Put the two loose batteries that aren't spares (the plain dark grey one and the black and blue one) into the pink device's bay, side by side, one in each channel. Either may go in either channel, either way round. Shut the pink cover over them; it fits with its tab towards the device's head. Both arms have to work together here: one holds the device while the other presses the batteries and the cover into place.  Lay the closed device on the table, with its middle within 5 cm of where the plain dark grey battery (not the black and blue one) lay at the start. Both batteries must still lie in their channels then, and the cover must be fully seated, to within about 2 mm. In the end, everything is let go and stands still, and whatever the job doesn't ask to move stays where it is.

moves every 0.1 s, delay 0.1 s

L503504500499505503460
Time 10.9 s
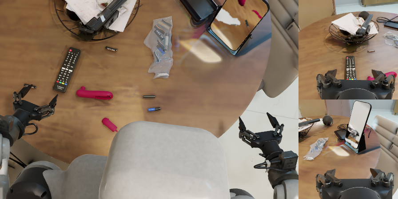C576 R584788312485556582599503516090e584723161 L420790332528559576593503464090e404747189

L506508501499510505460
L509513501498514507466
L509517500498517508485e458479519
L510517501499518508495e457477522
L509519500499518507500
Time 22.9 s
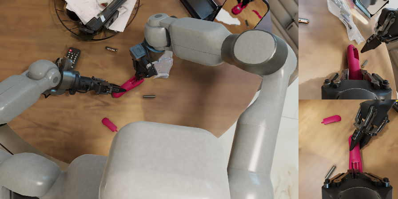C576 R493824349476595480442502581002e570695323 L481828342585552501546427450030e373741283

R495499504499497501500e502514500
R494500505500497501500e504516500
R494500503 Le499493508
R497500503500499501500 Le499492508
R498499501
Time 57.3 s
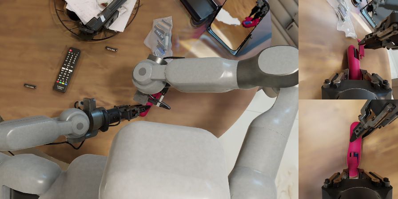C576 R512823343511598517411503545021e584708319 L502828327578553535562427472029e372742279

R499499502
hold
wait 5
R500501498500506500490
R501502496499510500490
R498503494498506501490
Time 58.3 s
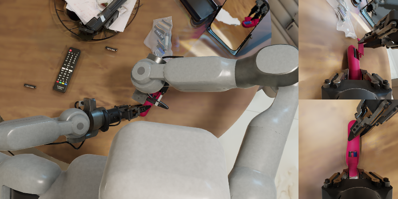C576 R512823343513598517413503550021e583708319 L502828327578552535562427472029e372742279

R496503494
R497504496
R497504497
R498503498
hold
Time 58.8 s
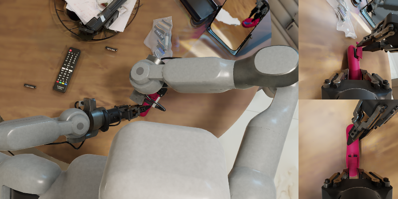C576 R511825341513598515415503553021e583710319 L502828327578552535562427472029e372742279

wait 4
R500501500
R500502499
R500504499
R500505499
R500505498
R500507496
R500506495
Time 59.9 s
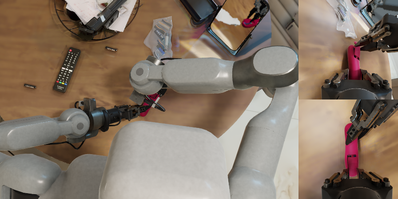C576 R511826342513598516415502553021e582711319 L502828327578552535562427472029e372742279

R500504494
R499503494
R499502494
R500502494
R500502494
R499502495
R499502495
R500502495
R500502495
R499502495
R499502495
R500502495
R500502495
R499502495
R499502495
R501500499
R502498501
R502498501
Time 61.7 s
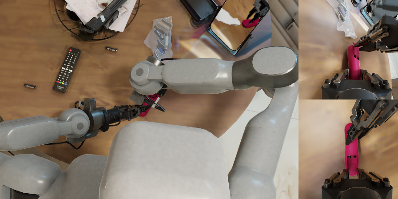C576 R511827342513598516415502553021e582711319 L502828327578552535562427472029e372742279

R503495502
R503493504
R502490505
R502488507
R502490508
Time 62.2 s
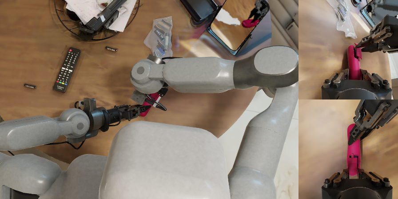C576 R512826341513598514415504552021e583710319 L502828327578552535562427472029e372742279

R501494507
R501496506
R501496506
R501496506
R501496506
R501497505
